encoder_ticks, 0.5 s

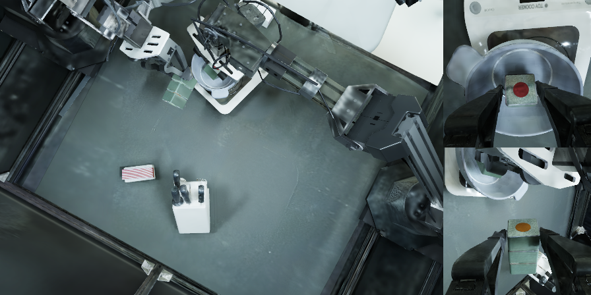R joints -5 -30 53 12 25 -103, 12 -143 167, -4 67 -74, 1 74 67, 37. L joints -6 51 -50 -1 87 100, -66 -105 72, -2 -2 -100, 31 95 -3, 37. Camera 152 27 778, -8 -4 -100, -47 88 0
1989,1708,2649,2186,2331,872,37,1977,2634,1481,2035,3032,3188,37

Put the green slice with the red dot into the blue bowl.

1987,1708,2648,2189,2331,869,0,1976,2633,1476,2033,3038,3188,51
